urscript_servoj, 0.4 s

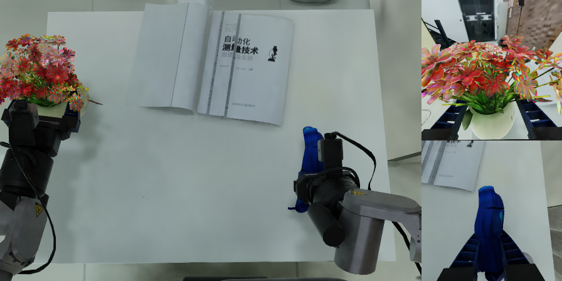R joints -31 -64 67 -131 -14 70 -8, 305 -203 57, 47 3 -88, 3 -100 -2, 32. L joints 6 42 -9 -93 -118 2 -65, 478 346 134, 96 -14 -24, -14 -99 0, 86. Camera 172 23 1043, 21 0 -98, -2 -100 0
servoj([-0.5330, -1.1151, 1.1662, -2.2795, -0.2452, 1.2170, -0.1411]) # right
rq_move(176) # right
servoj([0.1008, 0.7243, -0.1642, -1.6292, -2.0621, 0.0395, -1.1285]) # left
rq_move(40) # left

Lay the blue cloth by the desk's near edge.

servoj([-0.5808, -1.0637, 1.2942, -2.3218, -0.1886, 1.0939, -0.4357]) # right
rq_move(255) # right
servoj([0.3492, 1.0573, -0.3968, -1.7879, -2.1189, 0.3970, -1.3268]) # left
rq_move(142) # left
